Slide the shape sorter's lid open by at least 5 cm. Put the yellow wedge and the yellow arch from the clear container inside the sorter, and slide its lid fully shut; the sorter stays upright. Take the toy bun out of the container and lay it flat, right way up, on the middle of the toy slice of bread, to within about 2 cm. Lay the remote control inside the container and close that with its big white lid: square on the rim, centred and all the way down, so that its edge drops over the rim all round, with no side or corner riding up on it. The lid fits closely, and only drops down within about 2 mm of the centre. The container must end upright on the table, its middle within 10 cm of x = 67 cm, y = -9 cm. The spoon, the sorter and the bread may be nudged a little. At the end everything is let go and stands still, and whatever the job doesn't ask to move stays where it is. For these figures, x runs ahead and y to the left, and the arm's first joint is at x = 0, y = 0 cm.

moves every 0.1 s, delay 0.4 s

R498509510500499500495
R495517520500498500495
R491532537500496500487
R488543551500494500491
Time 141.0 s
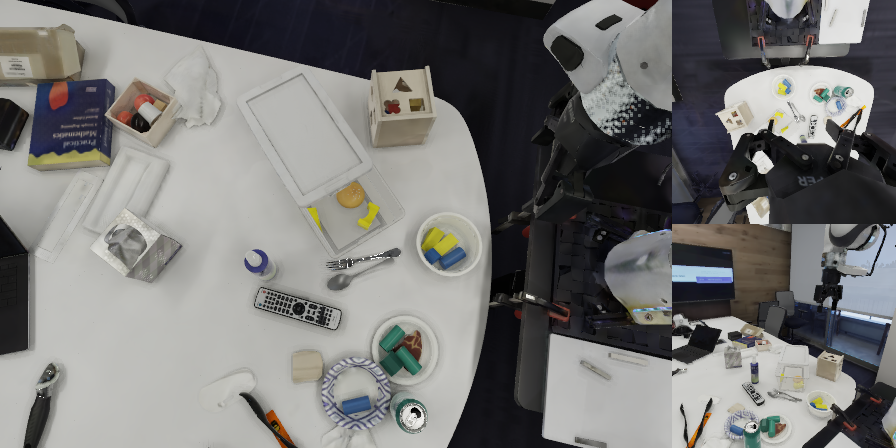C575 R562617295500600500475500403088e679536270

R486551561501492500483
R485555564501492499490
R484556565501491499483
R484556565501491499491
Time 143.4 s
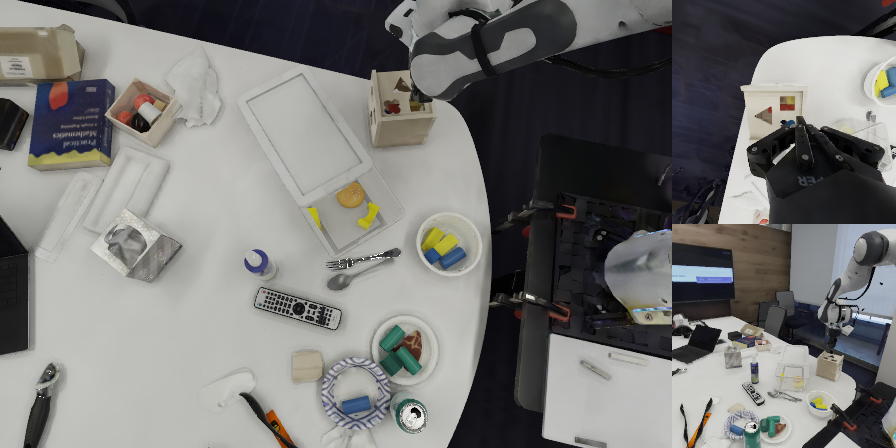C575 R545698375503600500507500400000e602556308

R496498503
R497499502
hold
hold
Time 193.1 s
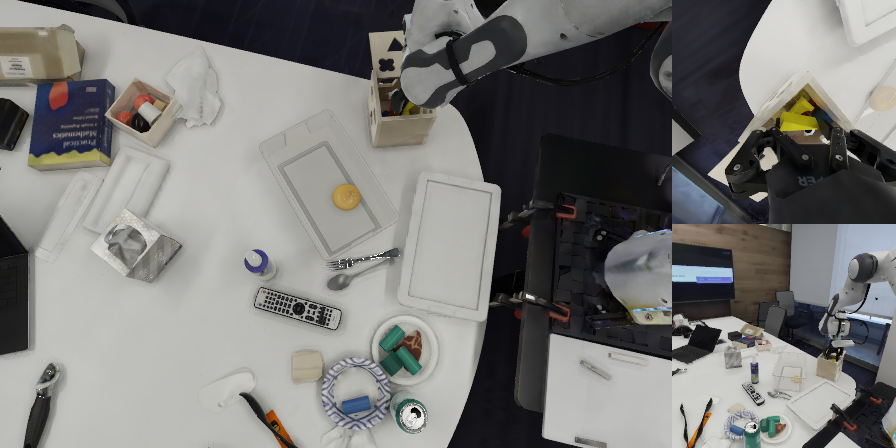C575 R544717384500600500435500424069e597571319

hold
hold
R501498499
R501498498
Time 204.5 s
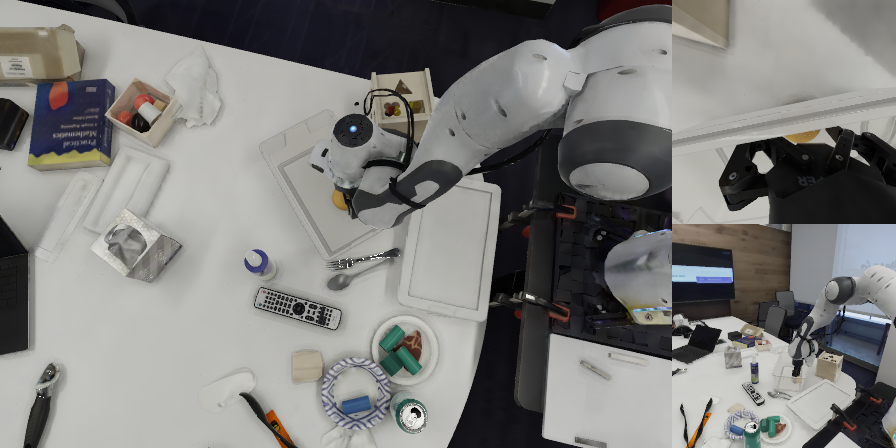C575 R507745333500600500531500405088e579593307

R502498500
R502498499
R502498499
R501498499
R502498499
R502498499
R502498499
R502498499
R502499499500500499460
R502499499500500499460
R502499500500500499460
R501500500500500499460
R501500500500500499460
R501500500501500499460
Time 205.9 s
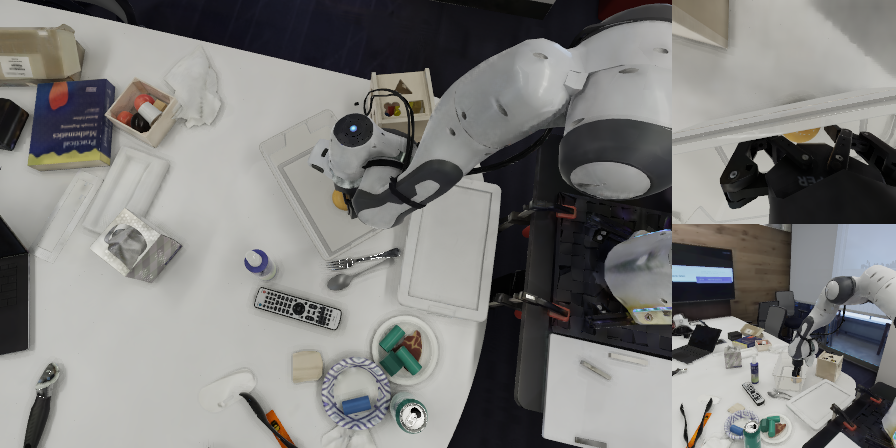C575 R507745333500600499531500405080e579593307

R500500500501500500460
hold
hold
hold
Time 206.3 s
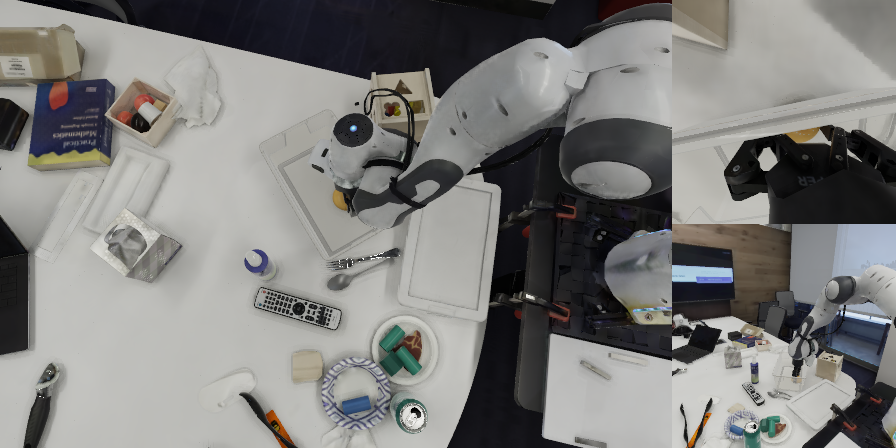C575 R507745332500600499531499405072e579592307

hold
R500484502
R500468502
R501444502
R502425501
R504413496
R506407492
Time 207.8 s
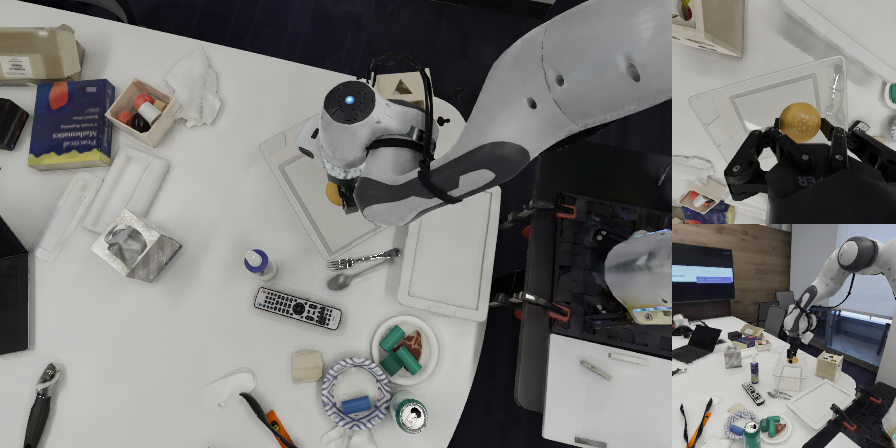C575 R503705319500600500524500403072e589564296

R474516425500518502490
R470517425501518502490
R467518423501517502490
R466519422501517502490
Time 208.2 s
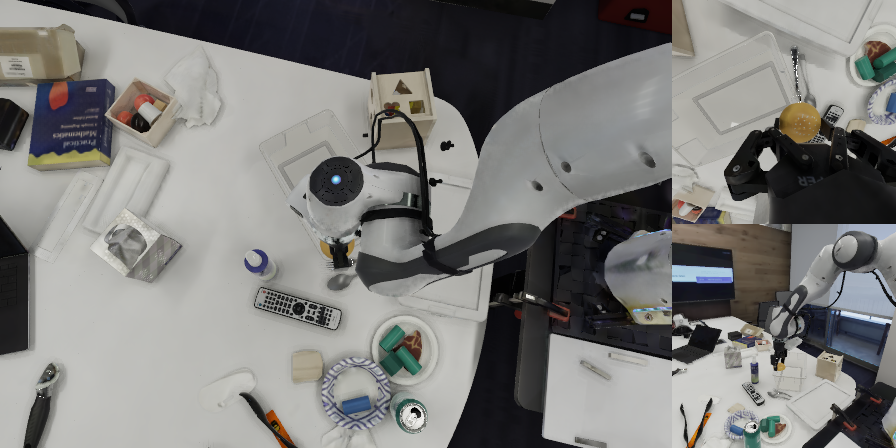C575 R501706291502600499510499400072e587563283

R466520421500517501490
R467520421500518500490
R467527426500518500490
R468534431501517500490
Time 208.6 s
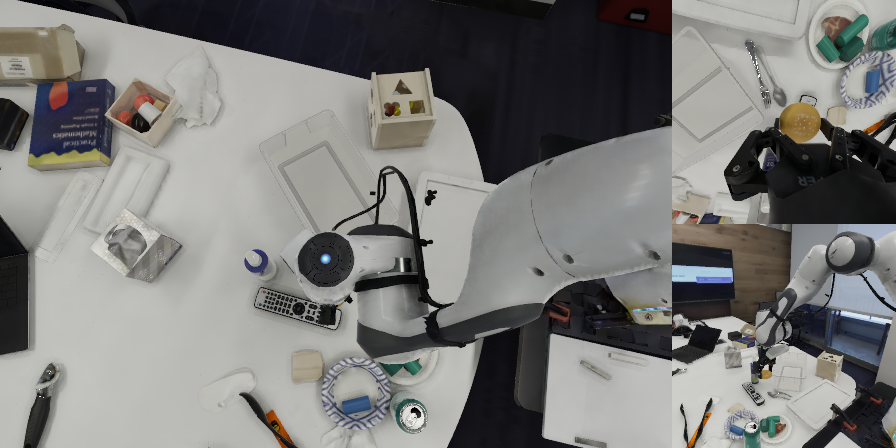C575 R496708266501600500494500400072e584566272

R472550450501513500490
R476564468501508500490
R480572486500505500490
R482575497500504501490
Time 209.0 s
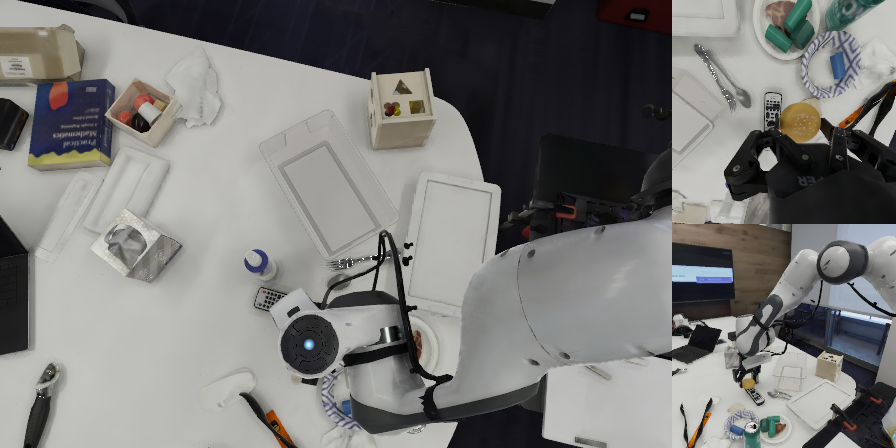C575 R491711241501600499479499402072e581573260

R482564500499503502490
R482552499499503502490
R483540497499503502490
R483532497498503502490
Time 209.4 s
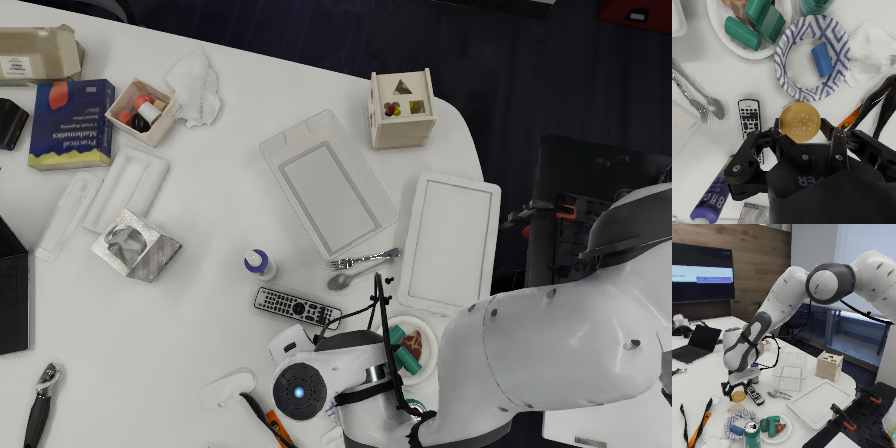C575 R489725231502600501473501404072e577586253

R485524497498503502490
R488519497498503502490
R489515497498503502490
R490512497498503502490
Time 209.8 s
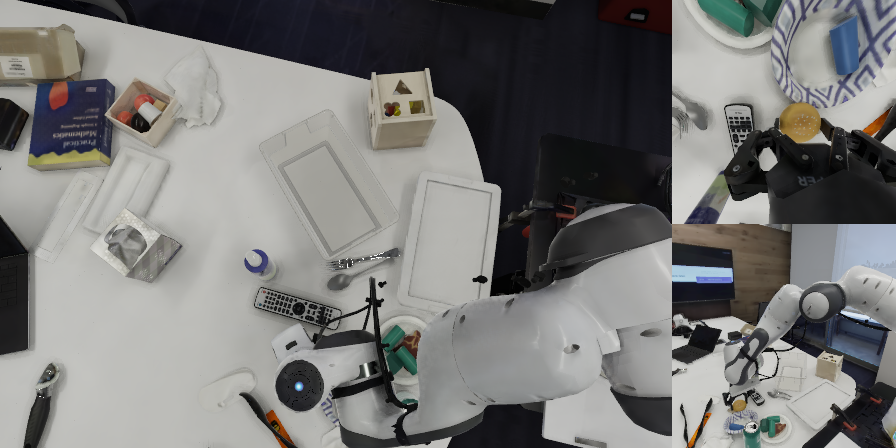C575 R487738231502600501472502404072e574597252

R491511498498503502490
R491511498498503502490
R492510498
R494508498
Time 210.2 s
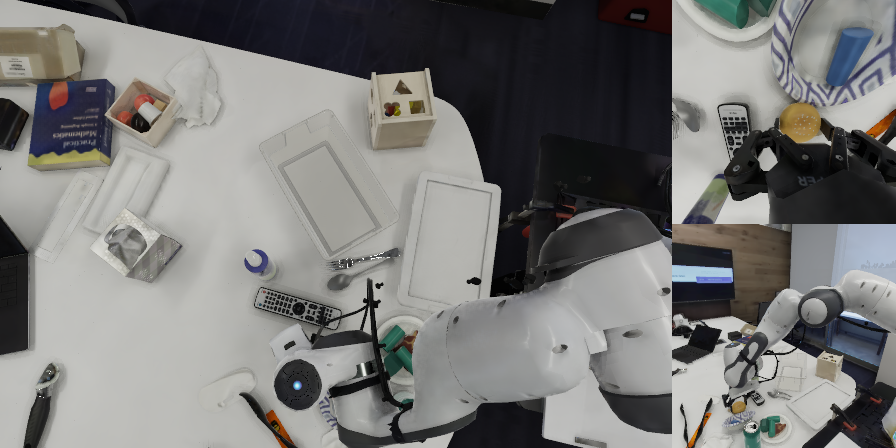C575 R486741231502600501472502404072e574601252

R496504498
R498502498
R501502498
R502501499
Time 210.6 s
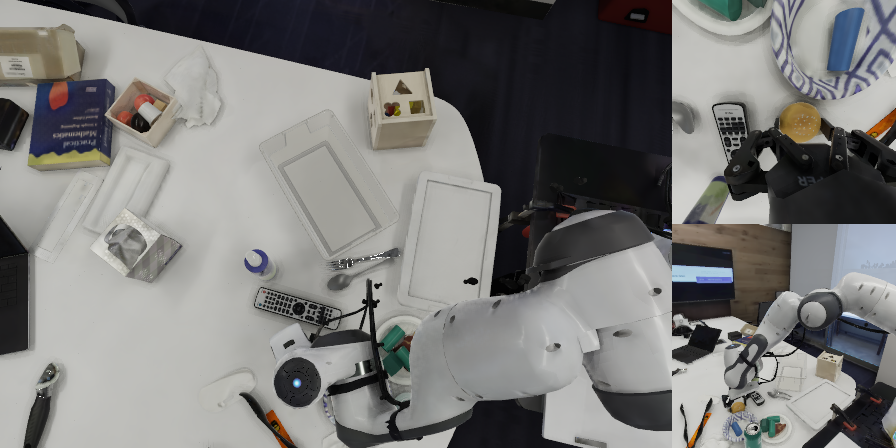C575 R485743231500600500470501405072e573603252

R502501499
R502501499
R502501499
R502501499
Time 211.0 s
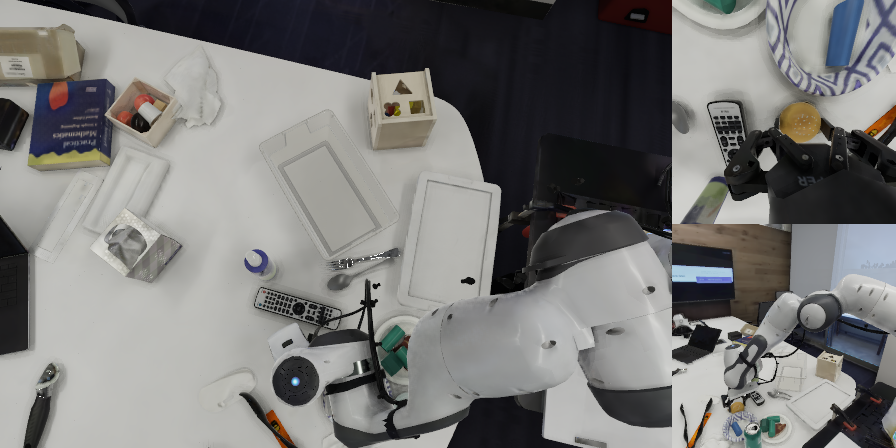C575 R484743231500600500470500405072e573604253

R502501499
R502501499
R502501500
R502501500501499499517
R502501500501499499517
R502501500501499499517
R500500501501499500510
R497496502
R495493502
R496494503
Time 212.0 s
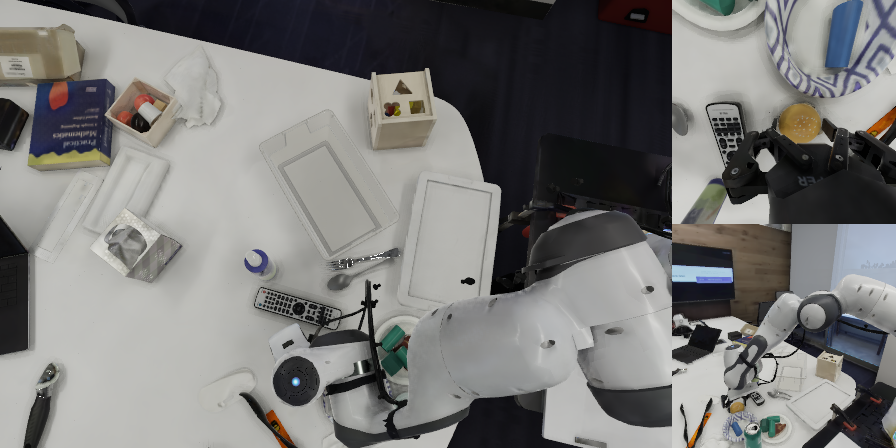C575 R485744230500600499470499405083e573604253

R498495503
R500497504
R501497504
R501497502
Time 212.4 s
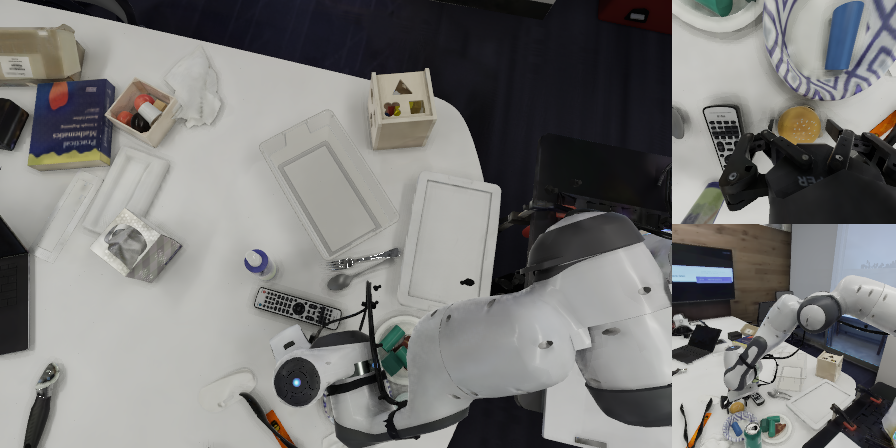C575 R484745230500600499470499405088e573605253

R502497501
R502483500
R503470500
R504450505
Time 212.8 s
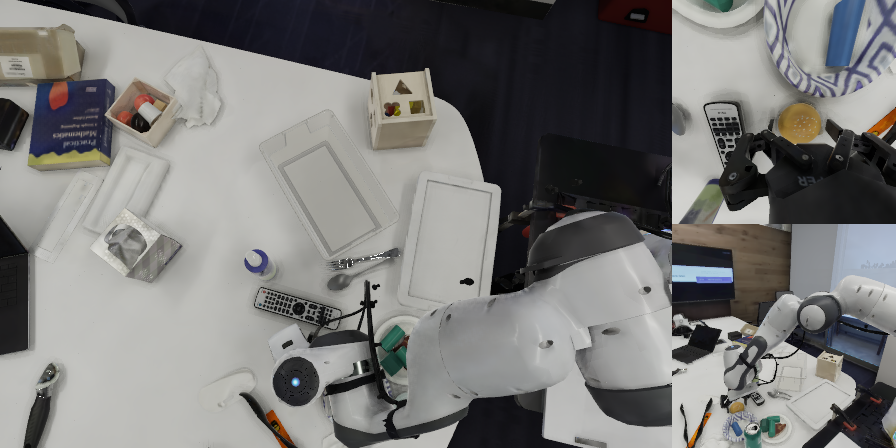C575 R484744230500600500470500405088e573605253

R506434510
R506438531500500498492
R505448550500499497492
R504469569499498497487
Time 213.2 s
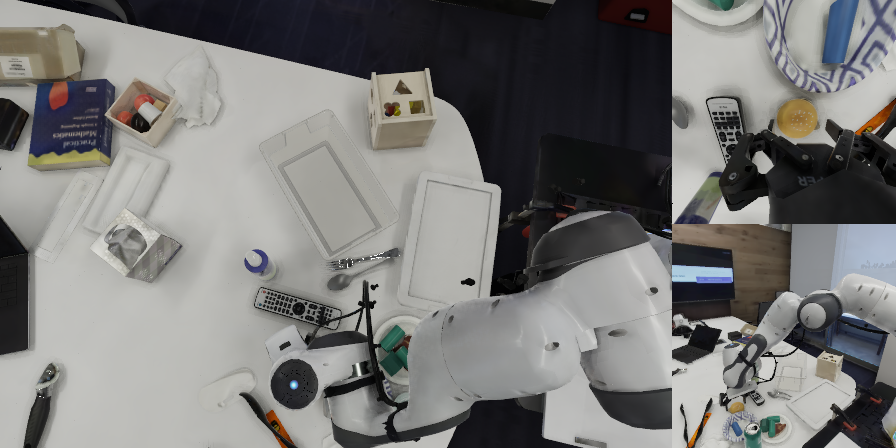C575 R482740230498600500471499404088e573602253

R502487579499497497493
R501504572499497498490
R501514560498496498500
R502520533498497499495
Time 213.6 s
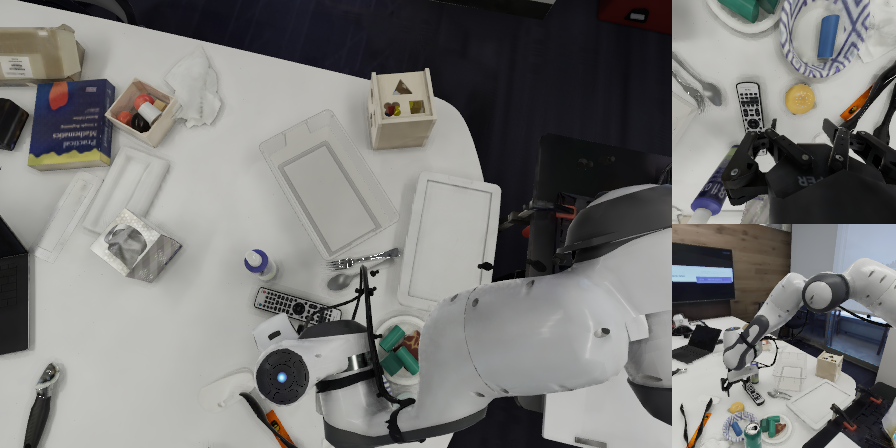C575 R479723238498600501470500405079e575590256

R502524512498497499500
R501521497498497500500
R498516491498497501500
R495511492498497502500
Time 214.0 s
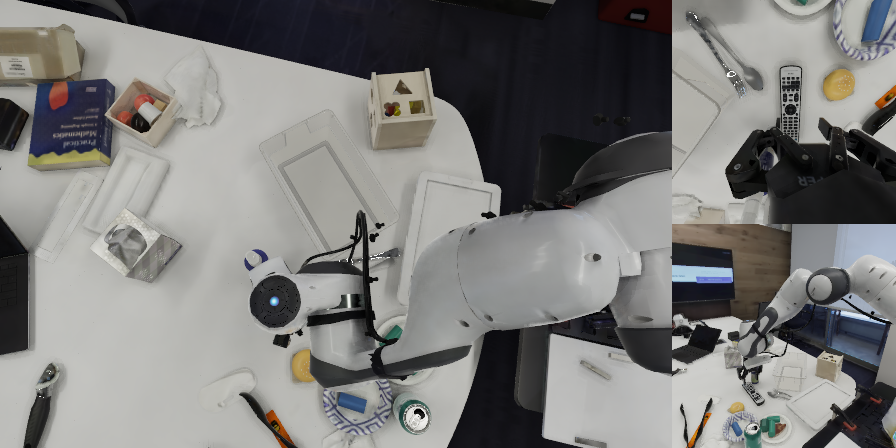C575 R478722262500600502470502405068e574587266

R493507494498498502500
R493506495498498502500
R493506496498498502500
R494506497
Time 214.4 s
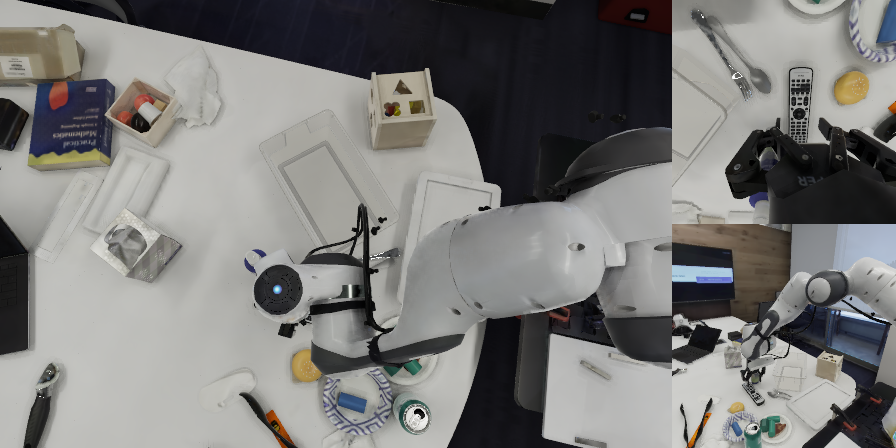C575 R480726264502600502471502404068e573588267

R496506498
R497504500
R498502500
hold
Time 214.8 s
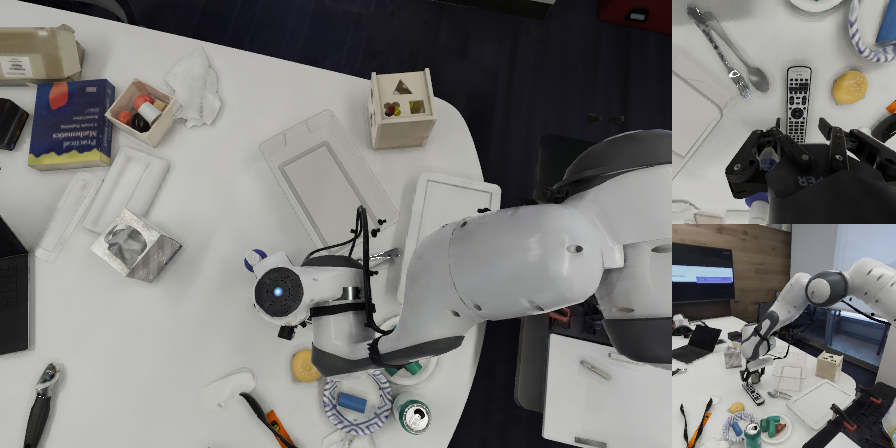C575 R480726263501600501472501404068e573589267

hold
R501498499
R502499499
R502499500
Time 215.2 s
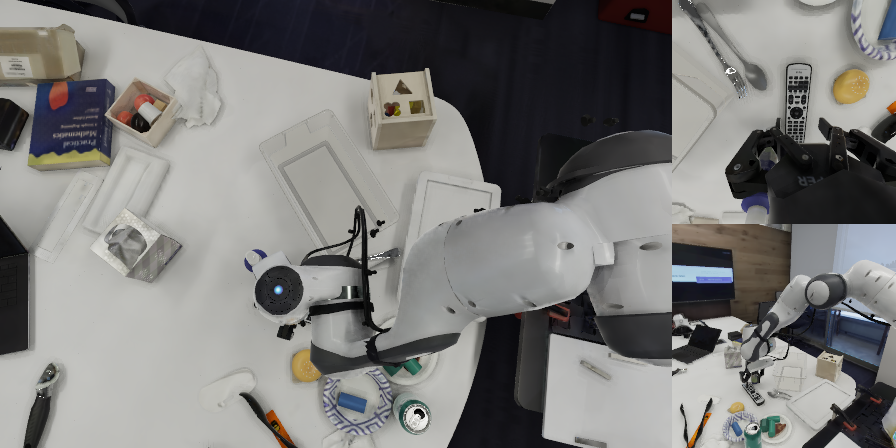C575 R479728263500600500473500404068e573591268

R502499500
R502499500
R502499500
R502499500
R502499500
R502499500
R502499500
R502499500
R502499500
R502499500
R508510498
R513522496
R516531495
R514537494
R509536495
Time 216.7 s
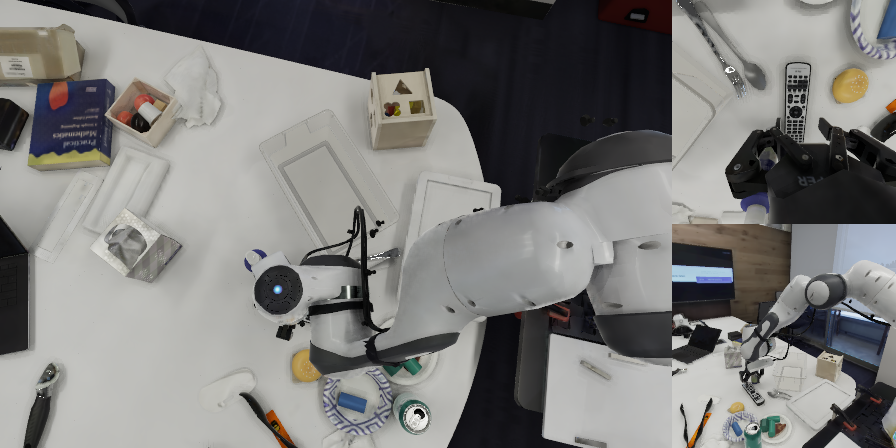C575 R478728263500600500473500404068e573591268

R503533496
R499528497
R495524498
R492517498
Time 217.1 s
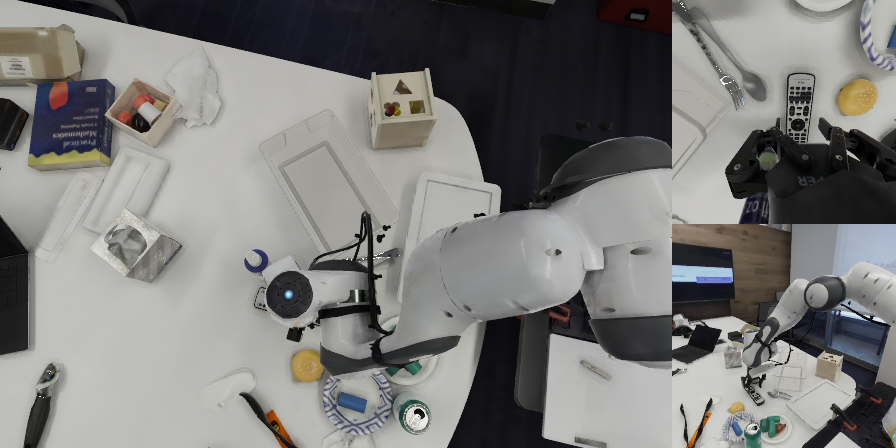C575 R484735262501600500474501403068e572593267

R490511497
R489507497
R490505497
R492505498
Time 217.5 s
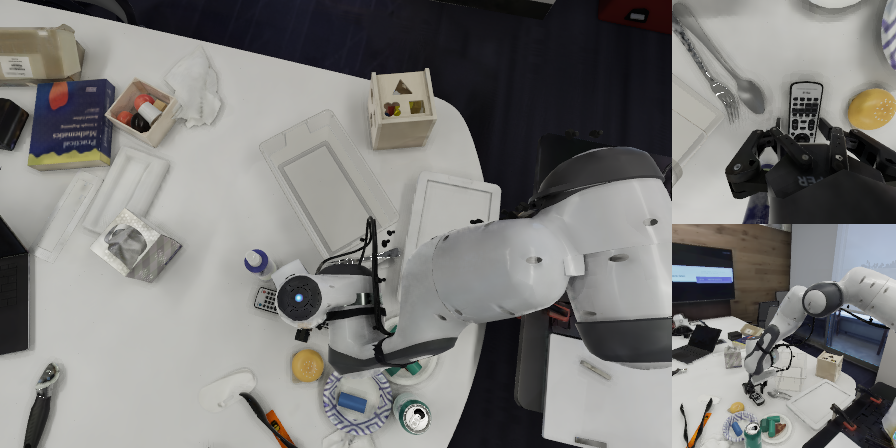C575 R486742261502600501474501403068e571597267

R495505498
R498503499
hold
hold
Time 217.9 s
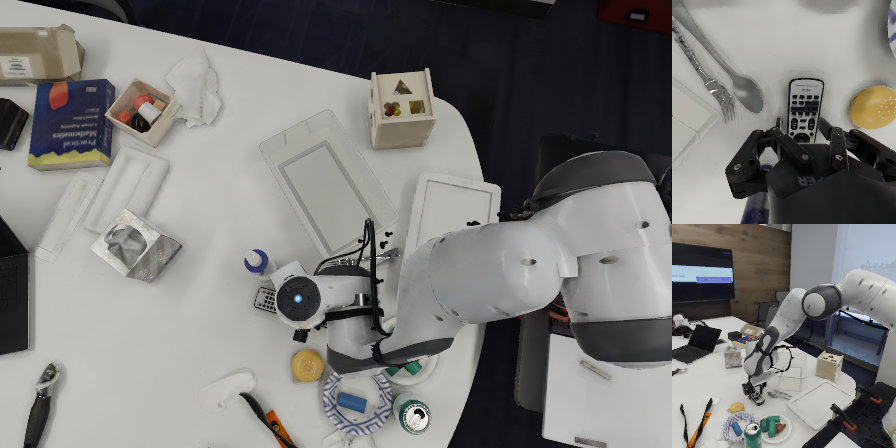C575 R485744261500600500474500403068e571599267

hold
hold
hold
hold
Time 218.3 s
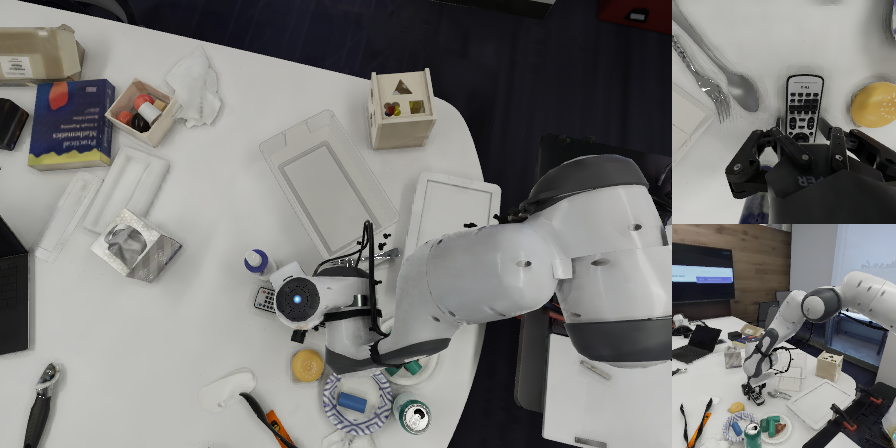C575 R484745261500600500473500404068e571601267

hold
hold
hold
hold
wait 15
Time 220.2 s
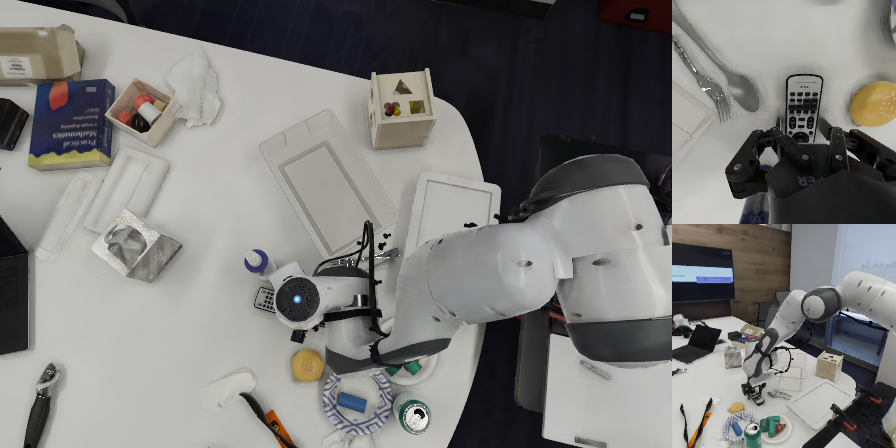C575 R484745261500600500473500404068e571601267

hold
R499501500500500500460
R499501500500500500460
R499501500500500500460
R499501500500500500460
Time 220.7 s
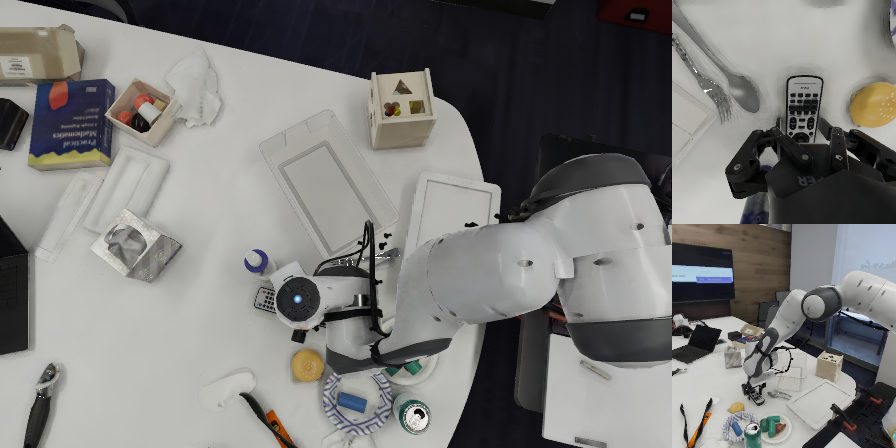C575 R484744261500600500473500404068e571600267

R499501500500500500460
R499501500500500500460
R499501500500500500460
hold
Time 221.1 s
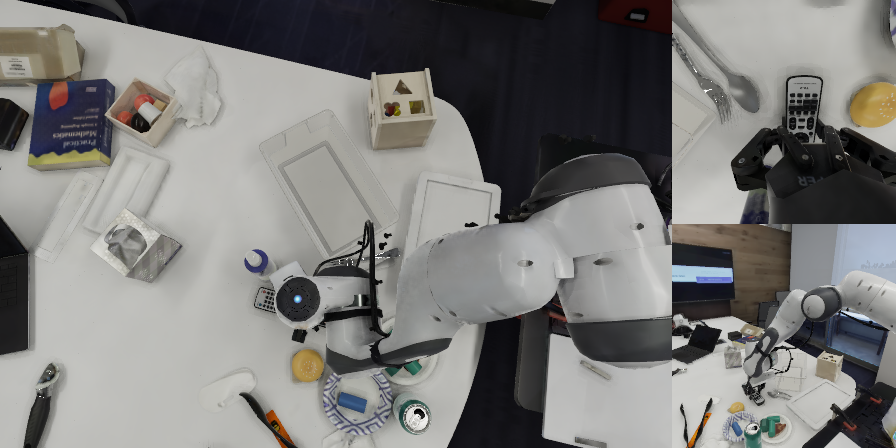C575 R484744261500600500473500404050e571600267

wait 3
R501489499
R503478498
R512462495
R522447493
R532436492
R539430491
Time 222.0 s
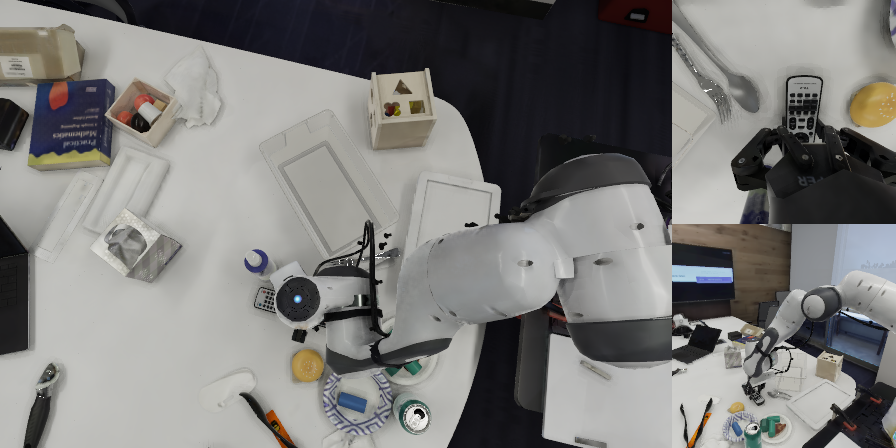C575 R484744261500600500473500404050e571599267

R544428491
R546428491
R547429497
R546430503
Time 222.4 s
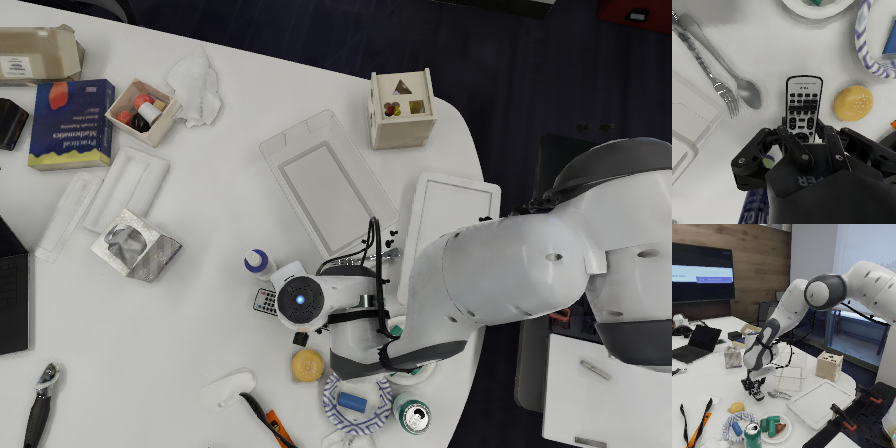C575 R485735259499600499473499404050e573591267

R538441528501506499490
R530452550501511499490
R518469572501515499490
R509482583501517500490
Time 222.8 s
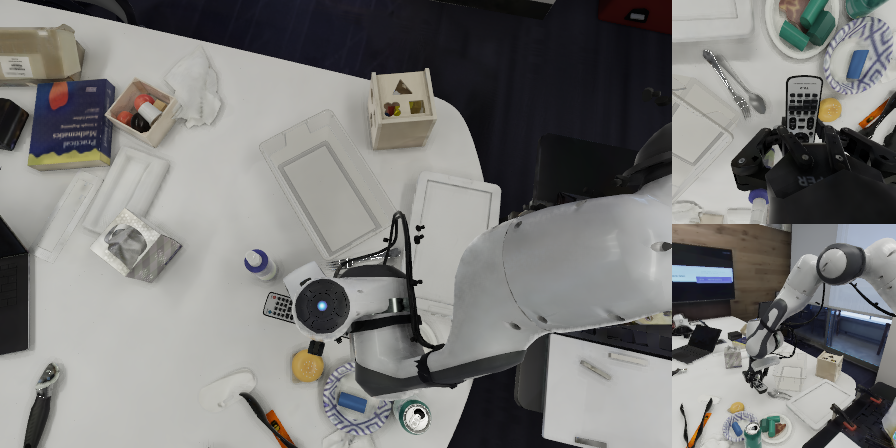C575 R496714255500600499473499404050e582571266

R503491585500518500490
R499495583500517500490
R496496579499516500490
R493496578499515500490
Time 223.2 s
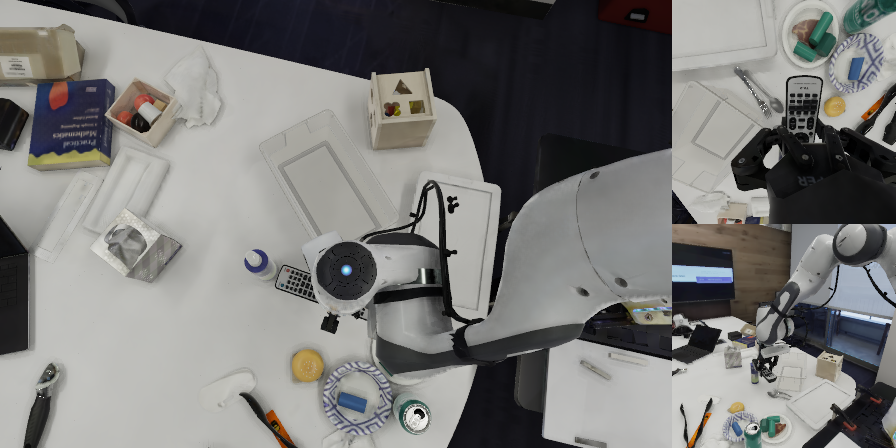C575 R502701269500600500464500407050e590559270

R489496578499515500490
R485498580499514500490
R484507576500513500490
R483517571500513500490
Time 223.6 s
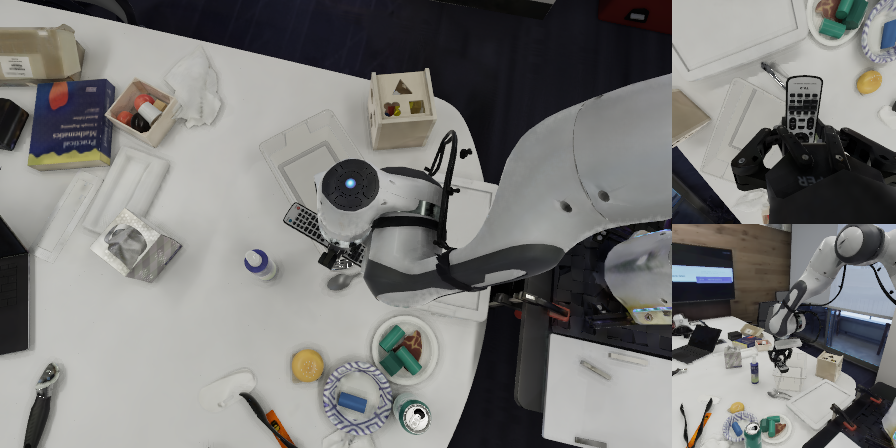C575 R504700295500600500447500415050e591558279

R484536549500508500490
R485551529500503500490
R486562513
R485567504
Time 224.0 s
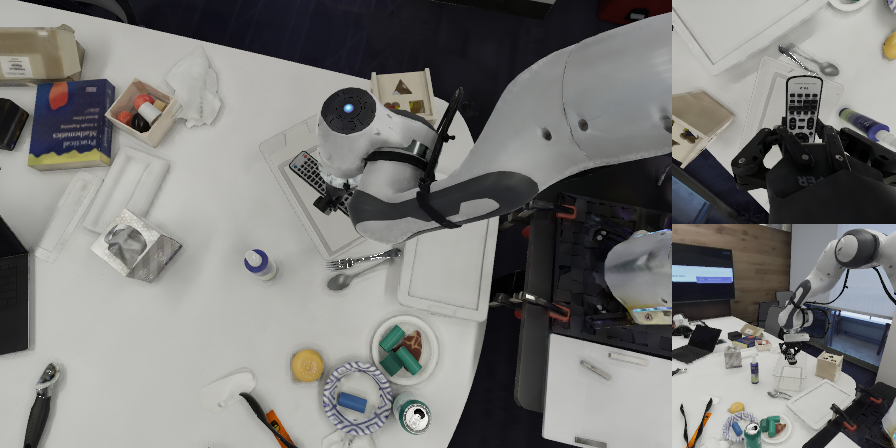C575 R503699319500600500433500426050e589561287

R484568502
R484567503500498503490
R484559506500498503490
R484553507500498503490
